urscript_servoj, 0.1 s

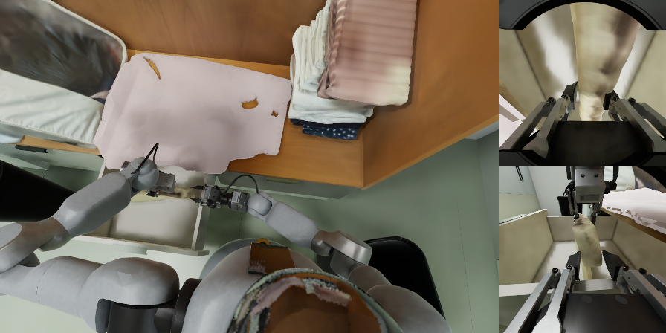R joints -41 85 -43 58 15 17 -23, 294 315 250, 8 97 -24, 100 -8 2, 42. L joints 49 -15 20 -103 20 27 57, 294 457 242, 2 17 -98, -100 0 -2, 38. Camera 111 51 1280, 30 4 -95, 13 -99 0
servoj([-0.7160, 1.4771, -0.7491, 1.0184, 0.2655, 0.2970, -0.3968]) # right
rq_move(147) # right
servoj([0.8519, -0.2660, 0.3561, -1.7894, 0.3507, 0.4665, 0.9931]) # left
rq_move(156) # left

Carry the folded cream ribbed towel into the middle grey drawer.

servoj([-0.7187, 1.4793, -0.7469, 1.0099, 0.2693, 0.3086, -0.4028]) # right
rq_move(82) # right
servoj([0.8495, -0.2696, 0.3569, -1.7851, 0.3533, 0.4646, 0.9961]) # left
rq_move(168) # left
